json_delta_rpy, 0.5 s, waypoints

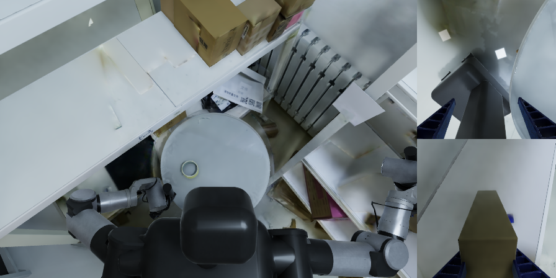R 140 -766 387, -36 -58 -73, -83 55 -3, 49. L 178 213 89, -6 5 -100, 76 -64 -8, 84. Camera 48 -12 1430, 34 1 -94, 0 -100 -1

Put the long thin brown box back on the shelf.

{"right": {"position": {"x": 47.9, "y": 50.7, "z": 13.3}, "rotation": {"roll": 5.1, "pitch": -2.9, "yaw": -9.2}, "grip": 0.06}, "left": {"grip": 0.83}}
